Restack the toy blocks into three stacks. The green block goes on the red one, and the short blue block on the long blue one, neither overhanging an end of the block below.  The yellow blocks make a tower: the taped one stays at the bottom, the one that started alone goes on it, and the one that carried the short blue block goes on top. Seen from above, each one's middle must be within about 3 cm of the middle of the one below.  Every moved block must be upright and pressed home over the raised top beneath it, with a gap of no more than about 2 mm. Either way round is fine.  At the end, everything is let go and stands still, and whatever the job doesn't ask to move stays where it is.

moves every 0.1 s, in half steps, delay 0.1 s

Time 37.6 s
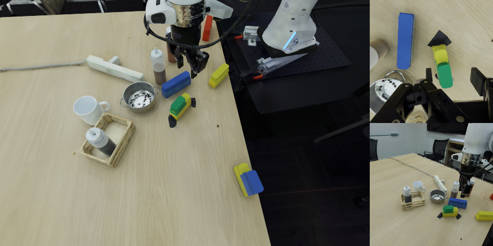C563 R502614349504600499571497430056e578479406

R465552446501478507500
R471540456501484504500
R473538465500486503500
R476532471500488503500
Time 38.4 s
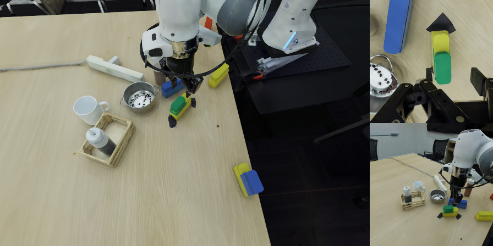C563 R498626341502600500579499439056e567485399

R484512484500494503500
R484512487500494503500
R485514489
R487518487
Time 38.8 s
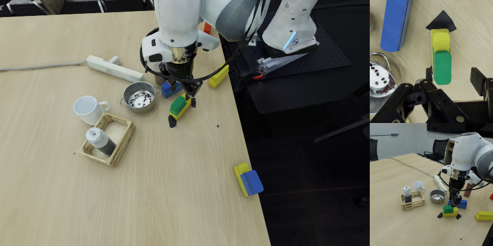C563 R497628340502600500580499440056e566487398

R487514487
R488508489
R487502490
R487498490
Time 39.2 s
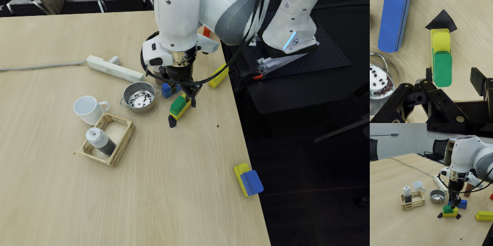C563 R497630340502600500580499440056e564487397

R487498490
R488498492
R491500492
R493500495
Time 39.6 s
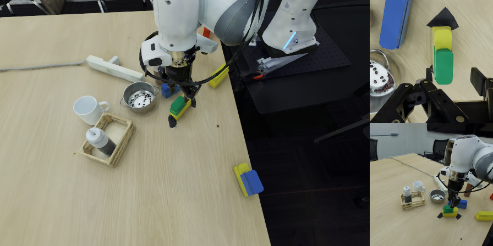C563 R496629339501600500581500441056e564488397

R497502497
hold
hold
hold
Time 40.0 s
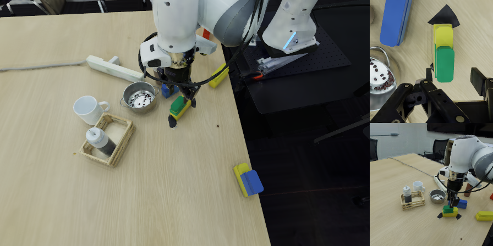C563 R496629338501600500581500441056e564488396

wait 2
R495524497
R491546495500498500500
R491550495
R492556496
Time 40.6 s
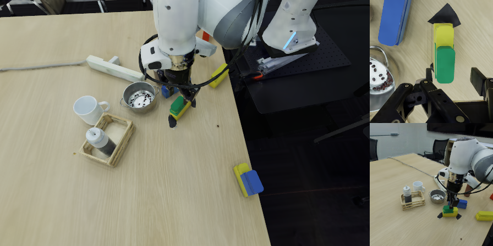C563 R495633338500600500582500442056e562490395

R492552499
R491544502
R491536502
R491522505
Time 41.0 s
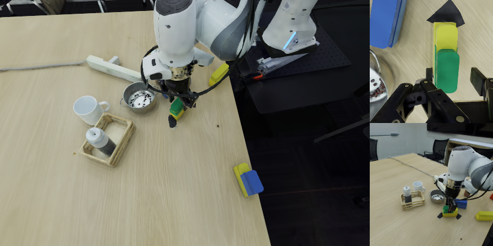C563 R495640337501600500582499443056e558494393

R494518505
R494516505
R495516507
R495518507
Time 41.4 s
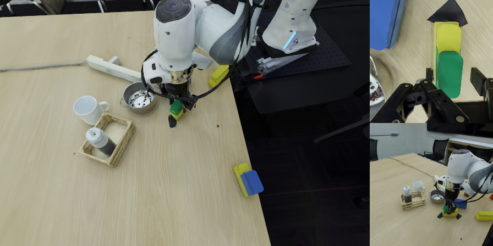C563 R495643337501600500582499443056e556495392

R496518508
R496518508
R495512507
R497508505
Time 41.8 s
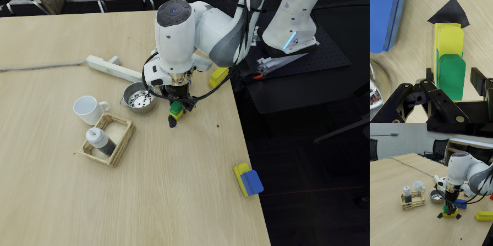C563 R495645337501600500582499443056e555496392

R495502504
R495500504
R497500505
R497500505
R497502505
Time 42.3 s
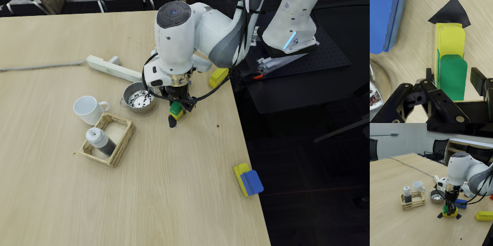C563 R495646338501600500582499443056e555497391

hold
hold
hold
hold
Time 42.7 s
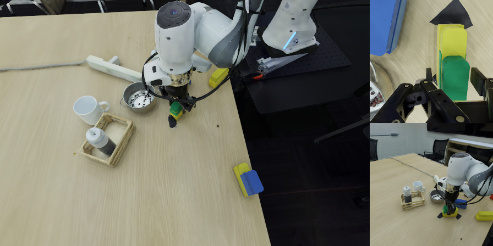C563 R495646338501600500582500442056e555497391

hold
hold
R500500500500500500460
R500500500500500500460
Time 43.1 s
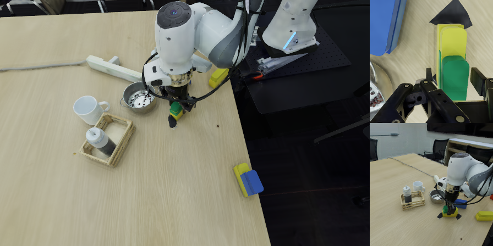C563 R494646338500600500582500442055e555497391

R500500500500500500460
R500500500500500500461
R503500500500500500469
R503500500500500500469
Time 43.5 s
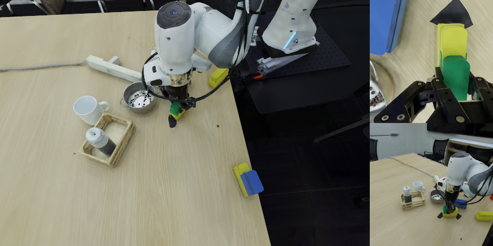C563 R494646338500600500582500442031e555497391

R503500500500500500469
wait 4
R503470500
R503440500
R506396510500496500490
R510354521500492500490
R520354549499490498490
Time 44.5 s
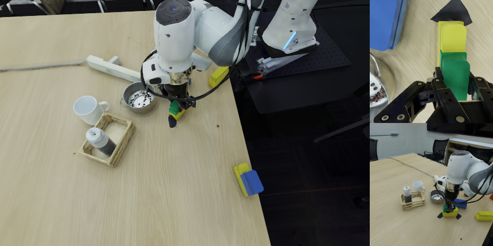C563 R493640337499600500582501443030e558493393

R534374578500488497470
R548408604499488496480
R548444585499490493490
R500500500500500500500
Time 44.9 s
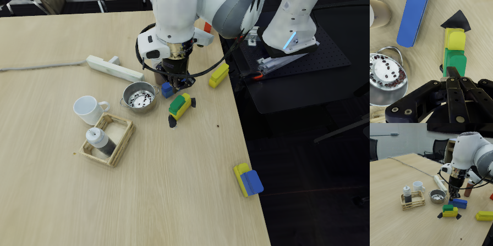C563 R494625347497600501584503446000e566486400

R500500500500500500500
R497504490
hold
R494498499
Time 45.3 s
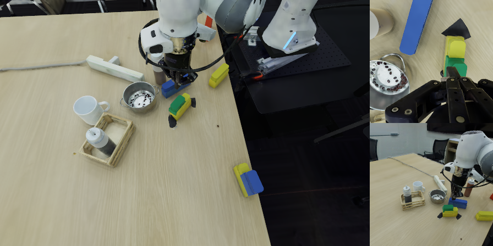C563 R494626347497600502584503446000e567485401

R494496499
R494496499
R494500484499502498540
R496504470497504497540
R498508463498506494540
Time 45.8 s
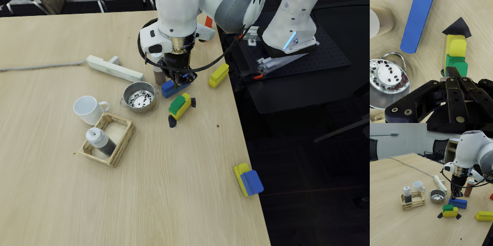C563 R493625346497600501584503446014e567485400

R502516462498506494540
R503518466499506493530
R505518472499506493517
R507516474499506493505
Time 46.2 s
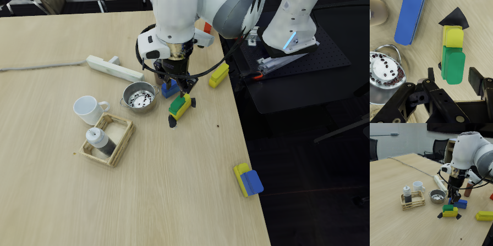C563 R493627341497600500583502444056e565487399

R508512478499504493500
R507514481501504494500
R510516484501504494500
R511516485501504494500
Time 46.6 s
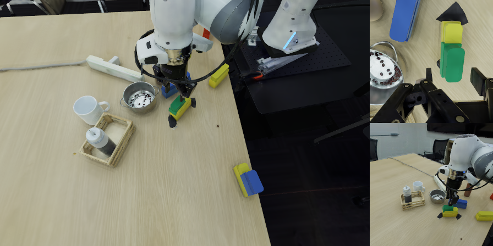C563 R492629339498600500583501444056e563488398

R510512487
R508508488
R508504491
R508502491
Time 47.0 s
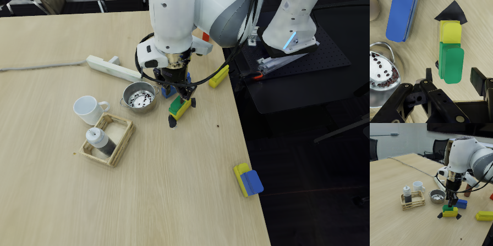C563 R492630339499600500582501443056e562489397

R509500492
R508500494
R507500496
R504500499
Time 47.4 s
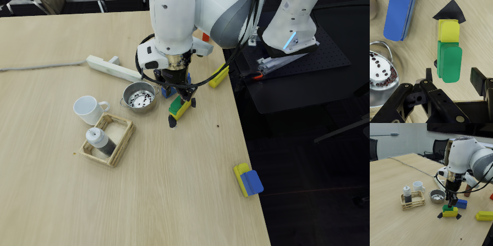C563 R493631338499600500582500443056e562489397

hold
hold
hold
hold
